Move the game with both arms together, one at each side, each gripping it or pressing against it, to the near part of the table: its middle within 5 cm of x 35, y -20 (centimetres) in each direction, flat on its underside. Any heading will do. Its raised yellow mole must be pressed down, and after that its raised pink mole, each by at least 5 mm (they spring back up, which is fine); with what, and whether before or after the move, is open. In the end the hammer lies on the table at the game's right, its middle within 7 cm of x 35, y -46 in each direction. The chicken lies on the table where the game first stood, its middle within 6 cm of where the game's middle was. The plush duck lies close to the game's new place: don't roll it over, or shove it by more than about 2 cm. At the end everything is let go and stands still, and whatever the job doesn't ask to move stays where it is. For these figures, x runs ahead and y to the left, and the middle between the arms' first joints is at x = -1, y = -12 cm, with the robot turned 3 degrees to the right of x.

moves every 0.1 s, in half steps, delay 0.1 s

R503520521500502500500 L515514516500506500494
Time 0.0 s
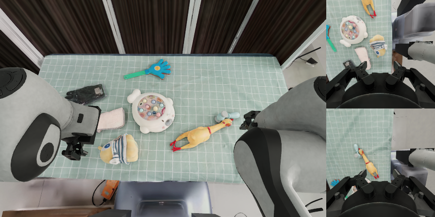C566 R568643285500600501494501400085e563558168 L444644288502600500493500400085e437559170

R508540543500504500500 L529526532500510500494
R515572575498508500494 L552548558500516500484
R519584593498510500494 L563556571500520500488
R519590603500510500492 L572564579500522500479
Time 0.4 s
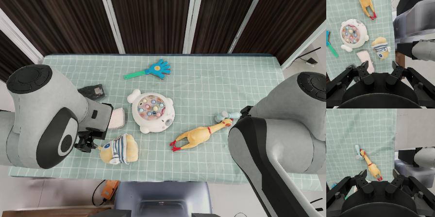C566 R570653295500600501490501400081e563554181 L451650295501600500484500401071e437555181

R520592606500510500500 L575566582500524500487
R520592606500510500493 L575566584500524500476
R520592607500510500500 L575566584500524500486
R517586601500508500494 L575564584500524500474
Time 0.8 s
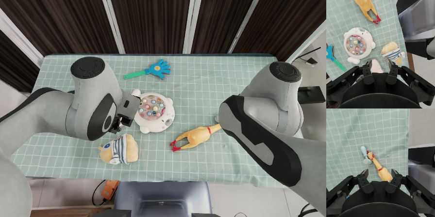C566 R574673316500600501483501402072e565552212 L467665311501600499466500406049e441551206

R515580592500508502500 L573564583502524500484
R512558569500508502500 L573566583502524500474
R510542552 L573568581500524500482
R503516523 L568560576500522502480
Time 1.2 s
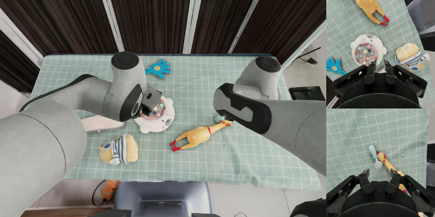C566 R577689333499600500477500403068e567559235 L482679328501600500449500414020e447556231

R500504508 L561552572500520502489
L543536553500514500485
L532528538500510500495
L512512517
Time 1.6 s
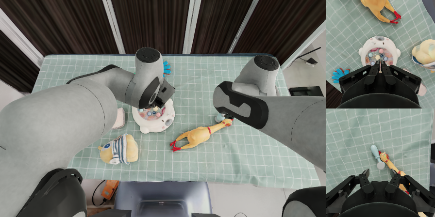C566 R577690335499600500477500403068e567560238 L494689340500600499439500421003e453564247

L507502506
hold
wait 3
R499530496500498500500 L500518502
R497558493500494500500 L501536504
